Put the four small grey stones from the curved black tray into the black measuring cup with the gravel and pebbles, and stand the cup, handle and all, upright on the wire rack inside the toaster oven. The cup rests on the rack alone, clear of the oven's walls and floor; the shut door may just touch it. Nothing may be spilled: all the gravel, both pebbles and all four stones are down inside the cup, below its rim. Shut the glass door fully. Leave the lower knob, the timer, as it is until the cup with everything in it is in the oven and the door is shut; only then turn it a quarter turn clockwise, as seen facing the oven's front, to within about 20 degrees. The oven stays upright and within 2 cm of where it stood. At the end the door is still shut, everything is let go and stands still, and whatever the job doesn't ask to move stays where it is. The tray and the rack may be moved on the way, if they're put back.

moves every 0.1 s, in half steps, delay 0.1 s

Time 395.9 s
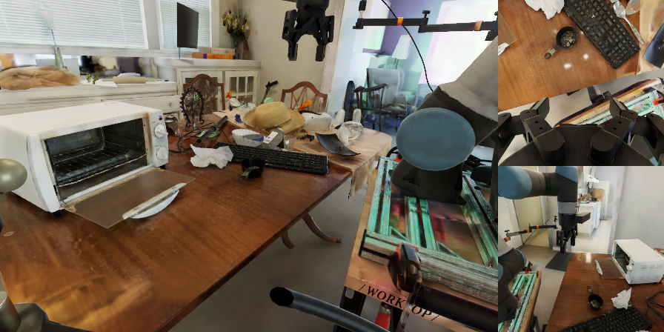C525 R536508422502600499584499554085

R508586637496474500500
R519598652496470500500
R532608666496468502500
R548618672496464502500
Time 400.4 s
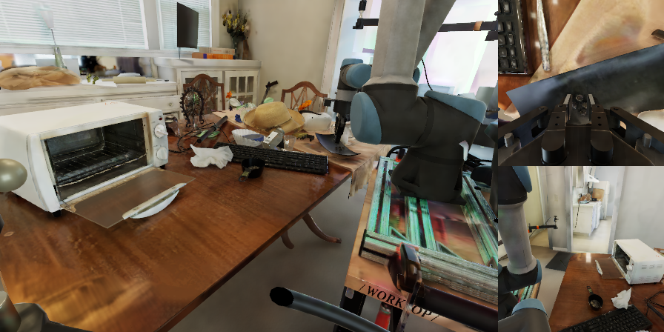C525 R594582496497600495525505597023

R498514501
R497514499
R497512499
R497512499
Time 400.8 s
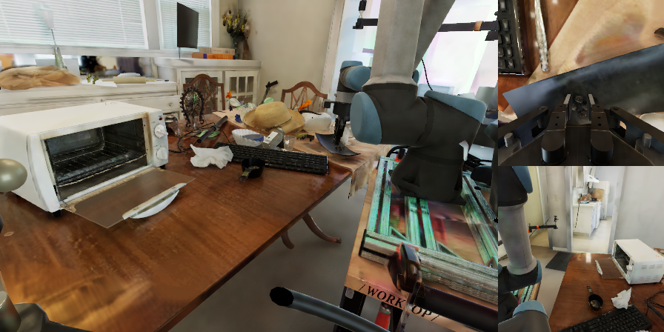C525 R594584496498600495525505597022

R497510499
R496510500
R496510500
R496508500
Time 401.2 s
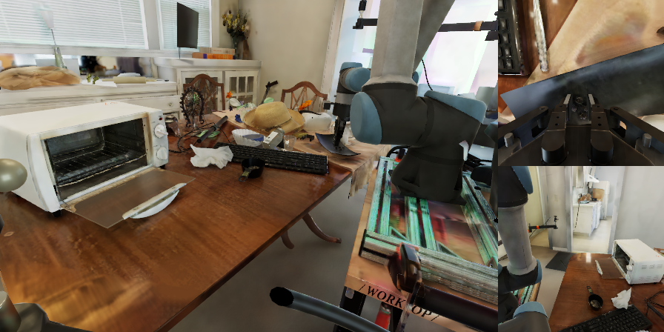C525 R594585496498600495525505597022

R497508499
R497508499
R498510501
R498510501
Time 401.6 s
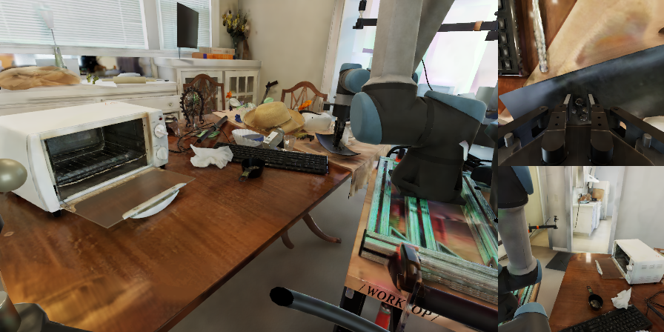C525 R594586496498600495525505597022

R498510501
R498508501
R497504499
hold
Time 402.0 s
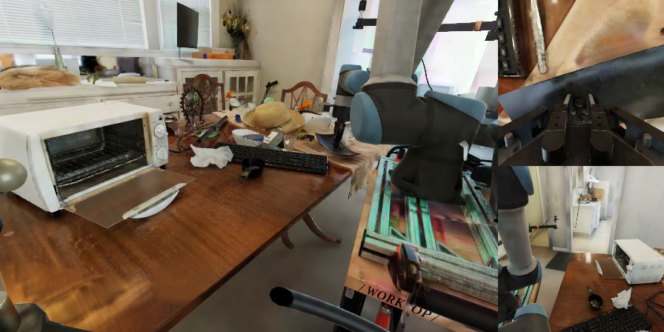C525 R594587496498600495525505597022

hold
hold
R498500501501500502478
R498500501501500502478
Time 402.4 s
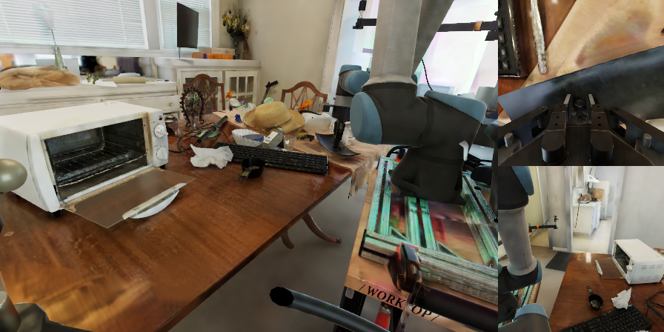C525 R594588496498600495525505597022

R500500500501500502478
hold
R501500502500500500490
R501500502500500500491
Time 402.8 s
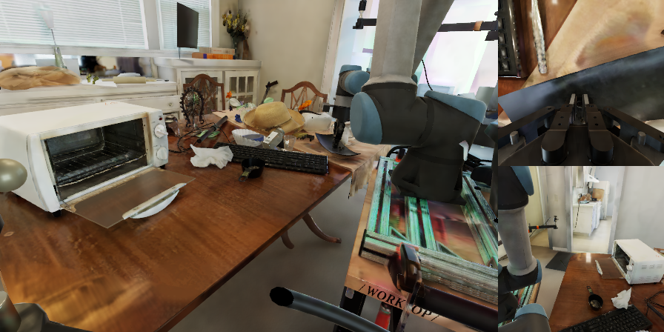C525 R594588496497600495525505597009

R497480497500500500491
R493460494500500500491
R467436480
R442418465
R433418460
R430422457
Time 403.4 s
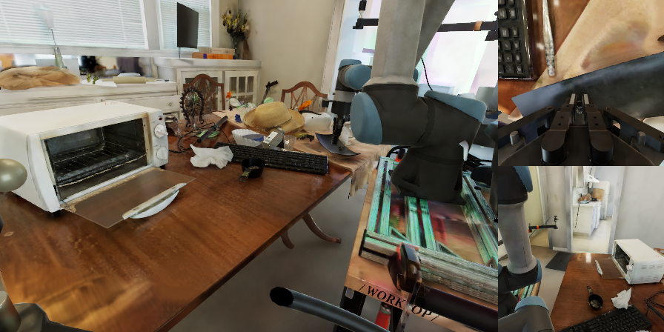C525 R591582494497600495524505597009

R447444467
R466462478
R481478487
R490488493
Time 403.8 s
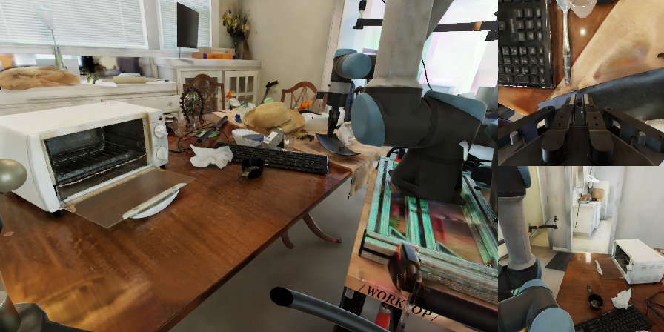C525 R584574490497600495524505597009

R494494496
R497496499
hold
hold
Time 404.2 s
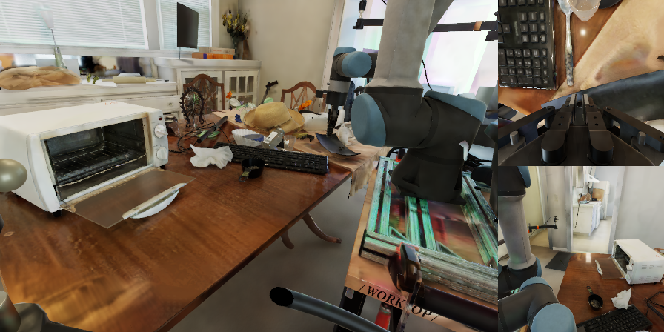C525 R583573489497600495524505597009

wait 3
R489500501500496500491
R458502495500486500491
R414506485502470499491
R359512470502452499491
R307518450504434498491
R266522422505418497491
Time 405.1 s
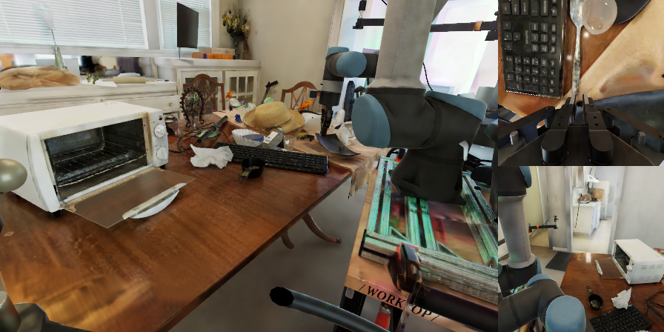C525 R574574487497600495514505599009

R311520433504434498491
R294522405506426499491
R284524379506422499491
R328520399504436500491
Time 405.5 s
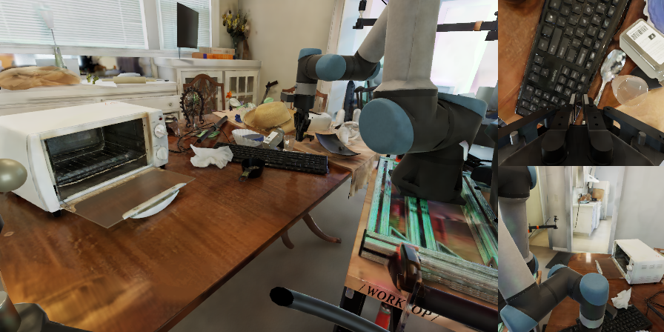C525 R548576478499600496484503599009

R318522372504430500491
R323524355504430500491
R328524341504428500491
R347524344504434500491
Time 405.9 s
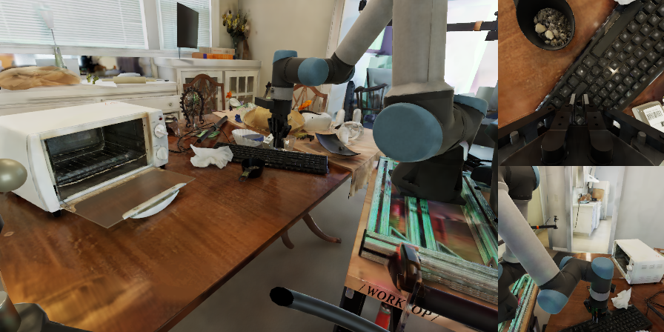C525 R526579463500600498456502590009

R382520373504448500491
R423514414503464501491
R455508450503480501491
R476506476502490499491
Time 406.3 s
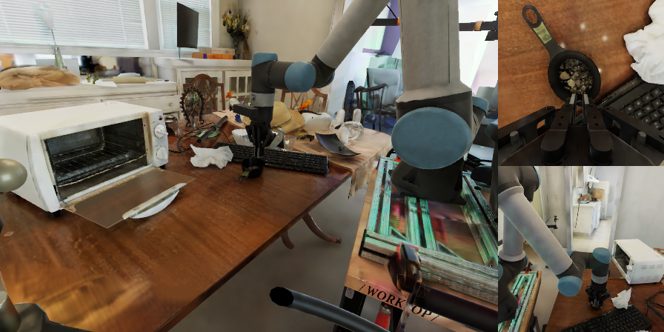C525 R511581447500600499436500577009

R487504491
R493502499
R496502502
hold
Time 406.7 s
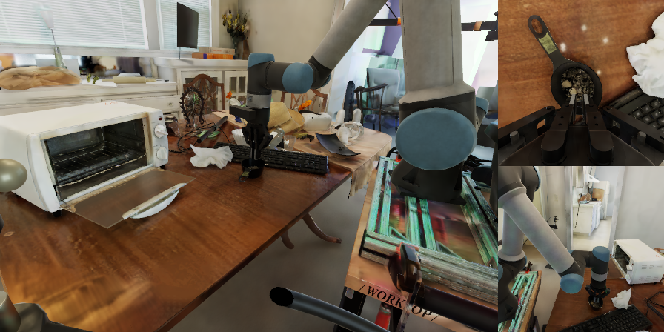C525 R509581444500600500434500575009

hold
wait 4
R499512498
R499534498
R498546496
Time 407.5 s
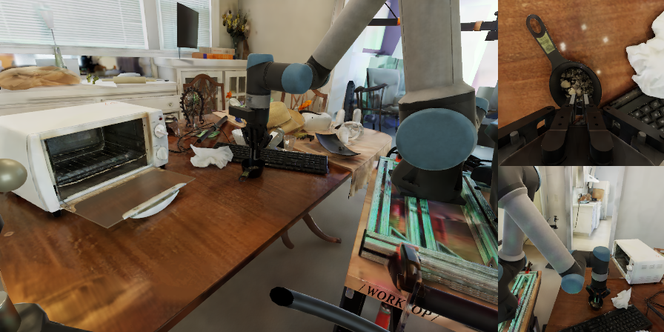C525 R508582445500600500434500575009

R498542496
R500532496
R500520496
R502510495
